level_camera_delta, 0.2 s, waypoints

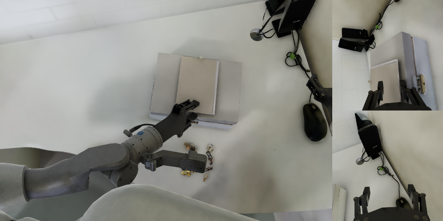R 368 692 241, 16 57 81, 98 1 -21, 72. L 69 793 202, 68 46 57, -6 81 -58, 33. Camera 917, 0 97 25, 100 0 0

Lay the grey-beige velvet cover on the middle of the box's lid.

L498501492498500500501
